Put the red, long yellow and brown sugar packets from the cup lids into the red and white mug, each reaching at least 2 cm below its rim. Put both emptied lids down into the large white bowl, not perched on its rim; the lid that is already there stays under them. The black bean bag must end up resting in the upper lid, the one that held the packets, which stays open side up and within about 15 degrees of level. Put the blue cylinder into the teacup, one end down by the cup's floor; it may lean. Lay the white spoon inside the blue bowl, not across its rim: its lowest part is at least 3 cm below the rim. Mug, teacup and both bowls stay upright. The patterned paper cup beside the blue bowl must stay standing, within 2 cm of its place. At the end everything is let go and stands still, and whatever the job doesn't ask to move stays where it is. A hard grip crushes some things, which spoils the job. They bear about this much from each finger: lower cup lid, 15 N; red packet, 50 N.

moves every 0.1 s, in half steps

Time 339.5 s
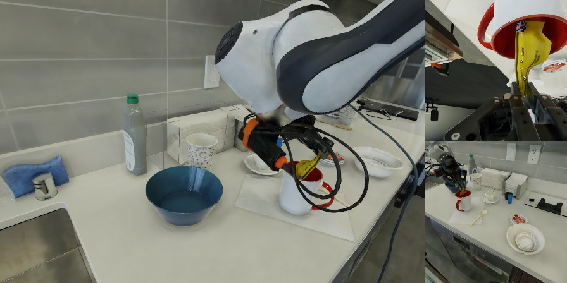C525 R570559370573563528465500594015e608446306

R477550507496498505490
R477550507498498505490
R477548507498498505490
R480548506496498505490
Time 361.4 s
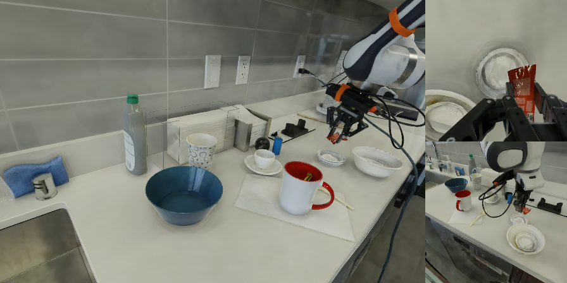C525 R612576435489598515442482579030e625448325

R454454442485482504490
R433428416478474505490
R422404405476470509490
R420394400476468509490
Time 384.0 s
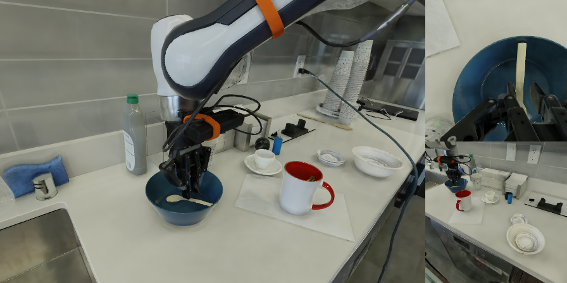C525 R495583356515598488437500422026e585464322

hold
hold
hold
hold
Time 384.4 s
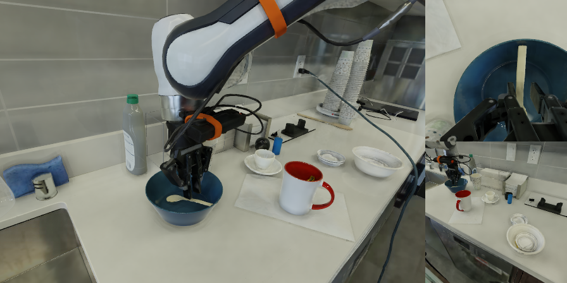C525 R496583355515598488437500422026e585463322

R497502503
R507468514
R518432528
R537434550501498503524
R555446563501496503524
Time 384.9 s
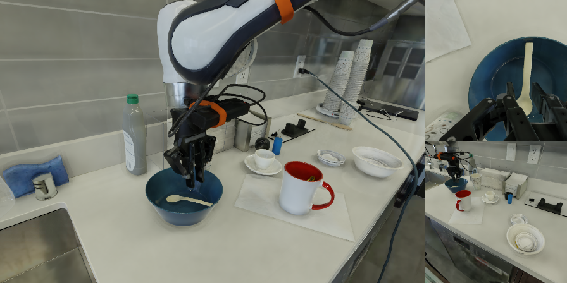C525 R498576360514599490436501423033e588461322

R565472569501494503521
R572492568499494502512
R570500567498494504500
R563502569499494506500
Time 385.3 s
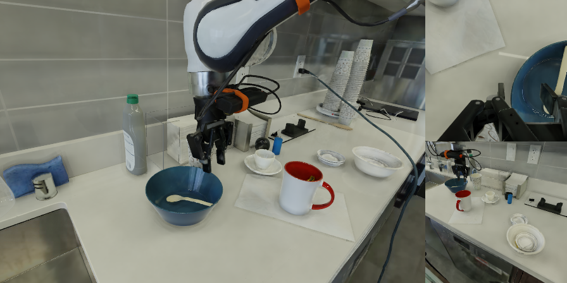C525 R509574371514599491437502422050e594458322

R558500570501494507500
R556500570503494508500
R554498569503494508500
R554498569502492510500
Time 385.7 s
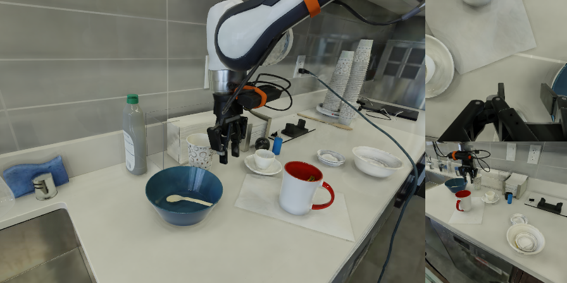C525 R517574381513599492438501422050e597456324

R553498571502492510500
R553498572502494510500
R553500572503494508500
R553500572503494508500
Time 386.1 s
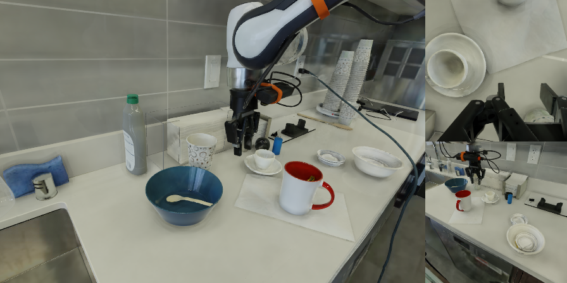C525 R528573394511599493439501421050e601455326

R551500572503494508500
R550500573502494510500
R550498573504492511500
R549498575504492511500
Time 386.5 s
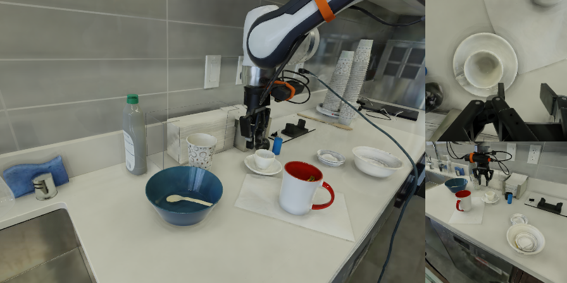C525 R538573405509600495440501420050e604455328

R550500573502494510500
R550500573502494510500
R547500574502494510500
R544500577502494510500
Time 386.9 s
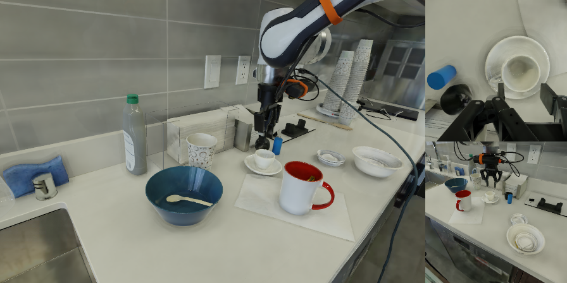C525 R547572414507600497441502419050e607455330

R540500580502494510500
R539500584502494510500
R537502587503494512500
R534506588503494512500
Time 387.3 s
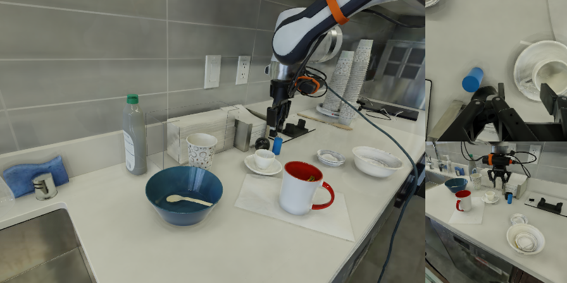C525 R559571425505600499442502419050e610455332

R529512586502494510500
R517514574500494509500
R504524563501494507500
R496532553501496507500
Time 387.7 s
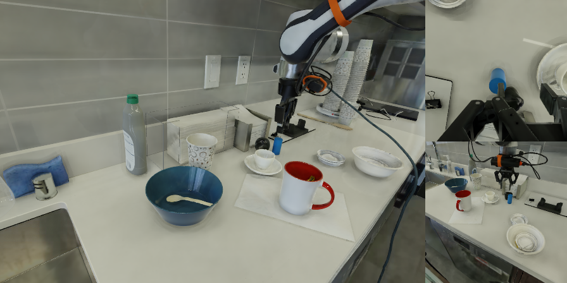C525 R565571432503600499443502418050e612456335

R492536547501496507500
R492536542501496507500
R491532540501496507500
R491528540501496507500
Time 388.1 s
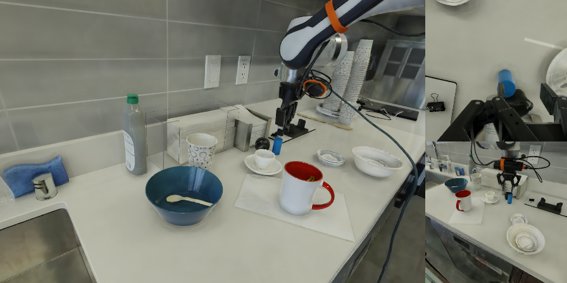C525 R567574435503600500443502418050e611458337

R490524537501496507500
R490524537501496507500
R490524537501496507500
R487522534501496507500
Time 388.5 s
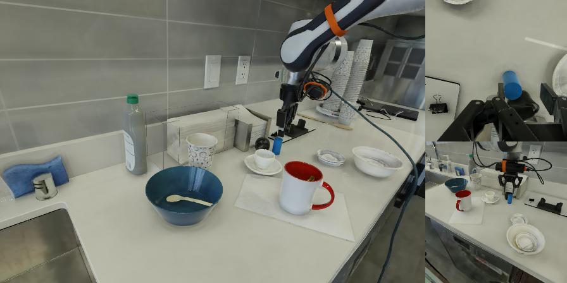C525 R568576437503600500443502418050e612459339

R484518530499496506500
R483516527499496506500
R481514527499498506500
R482512525500498504500
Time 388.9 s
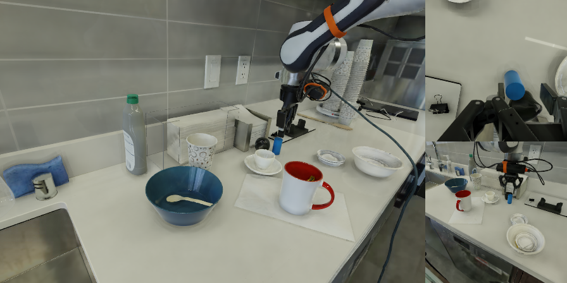C525 R568577438502600500443501418050e611460340

R483512523500498504500
R485512519
R489510515
R494506508
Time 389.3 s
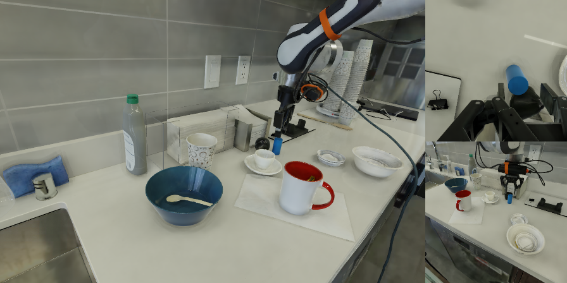C525 R567578440501600500444500417050e611462342

R497502503
R500498500
R499496497
R500496496
R500496496
R500498496
R500498496
R500498496
R500498496
R500498496
R500516496
R501534498
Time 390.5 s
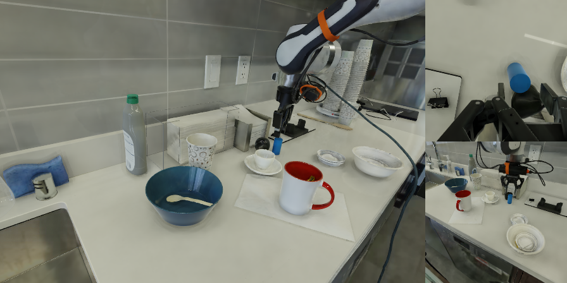C525 R566579441500600500444500417050e610463342

R502542496
R501546498
R500540500
R499532502
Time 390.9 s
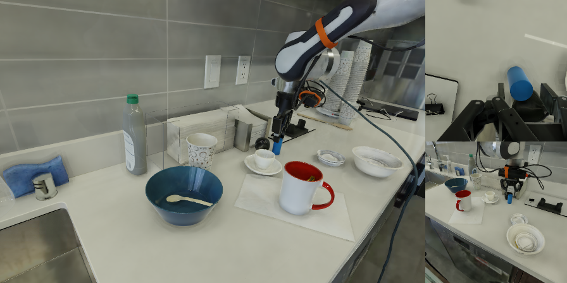C525 R566584441500600500444500417050e610464343

R499524502
R499520502
R499516502
R500514500
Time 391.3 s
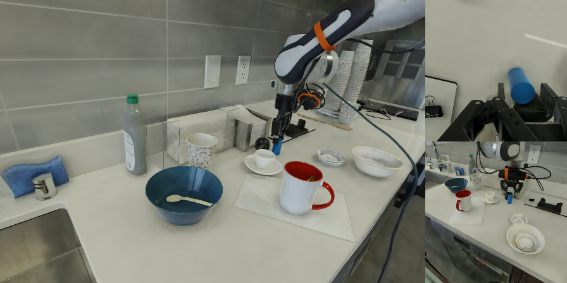C525 R566585441500600500444500417050e609464344

R500512500
R500510500
R500510500500500500460
R500510500500500500460
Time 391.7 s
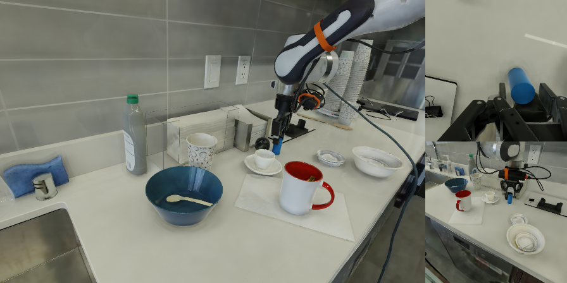C525 R566585441500600500444500417047e609464344

R500510500500500500460
R500508500500500500462
R500506500500500500470
R500506500500500500470
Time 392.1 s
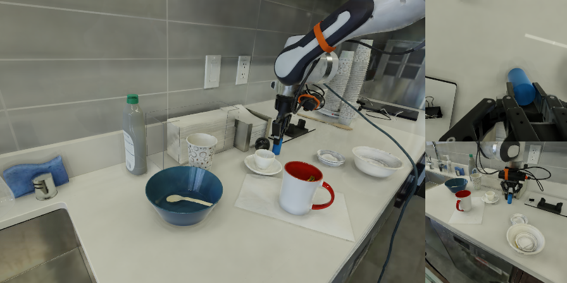C525 R566586441500600500444500417029e609465344

R500506500500500500470
R500506500
R500506500
R500506500
R500506500
R500494500
R500482500
R500444500
R500406500
R500406500
R504418495
R507440490
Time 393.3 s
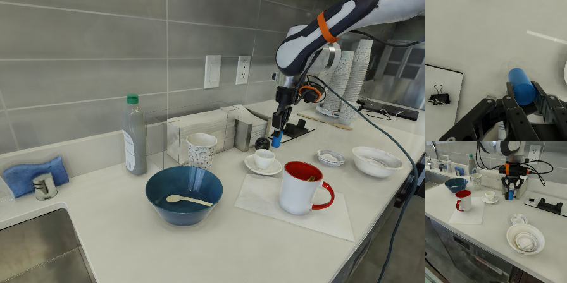C525 R565578443499600503444502417029e610462342

R508460488
R508468486495500498490
R508470486495500498490
R507470490
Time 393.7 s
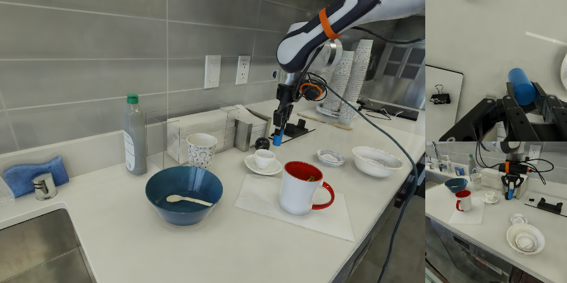C525 R566576442500600501444501417029e611462341

R505476494
R502484496
R501496498
hold
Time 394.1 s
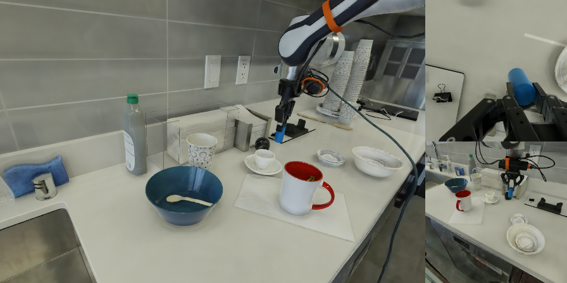C525 R566573441500600500444500417029e611460340

R500508500
R499508502
R499506502
R499506502
R499506502
R499506502
R499504502
hold
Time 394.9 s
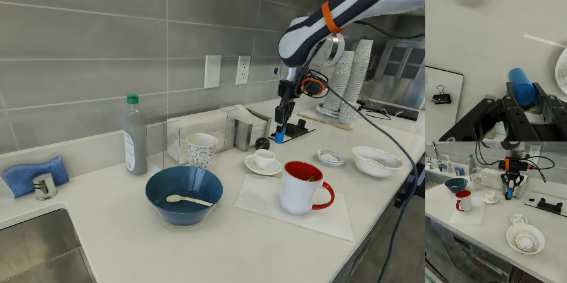C525 R566574441500600500444500417029e611460340

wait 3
R492462490
R482424476
R466400445
R455388416
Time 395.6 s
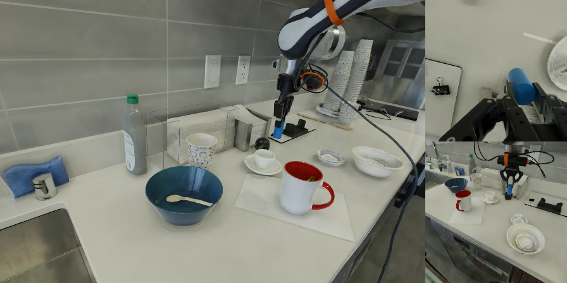C525 R563567439499600501446500416029e612458337

R447392390
R447402375
R457424377499504497490
R467442384
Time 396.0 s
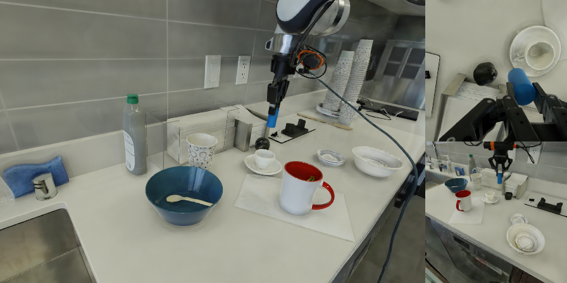C525 R552553425498600501447500415029e613452327

R479458398
R491504419
R500544438500504496490
R506570454
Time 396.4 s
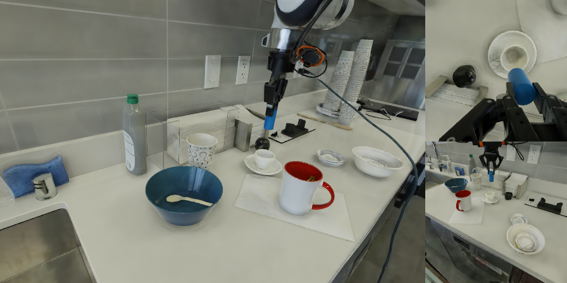C525 R548552414499600499447499415029e614449322

R505588474
R506596487503506499490
R504596495504506500490
R503592499504504500490
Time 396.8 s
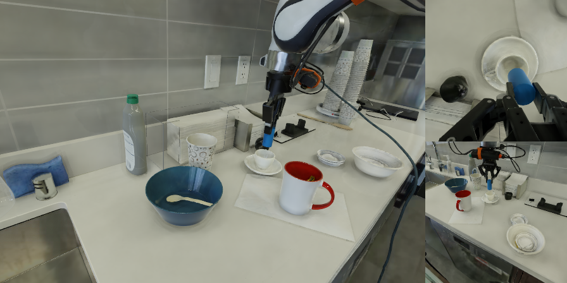C525 R548566411499600498447498415029e612450324

R502580501505504498490
R504566502505504498490
R503546503505504498490
R503536503505504498490
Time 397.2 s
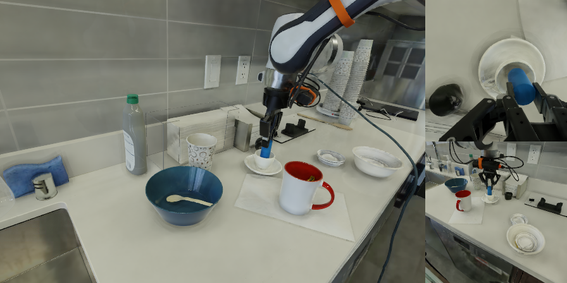C525 R548575411499600498447498415029e610453327

R504528502505504498490
R504526502505504498490
R504526502505504498490
R504526502505504498490
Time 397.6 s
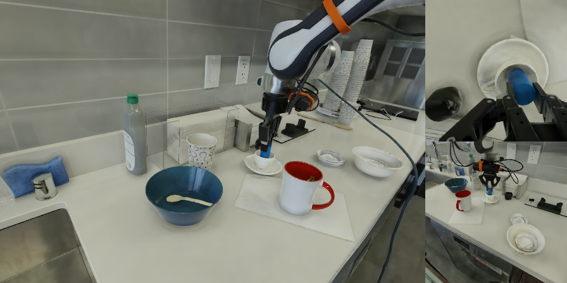C525 R548579411499600498447498415029e609454329

R504524502505504498490
R505524502505504498490
R505520502505504498490
R505514502505504498490
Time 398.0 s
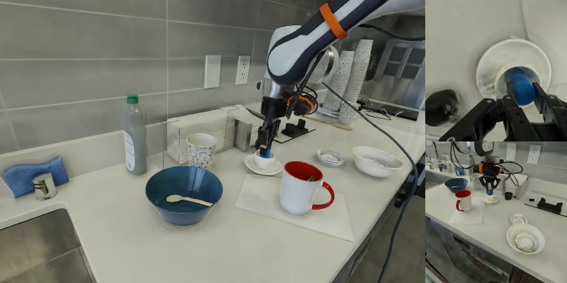C525 R548582411499600498447497415029e608455330

R505510502505504498490
R505506502505504498490
R505504502505504498490
R506502501505504498490
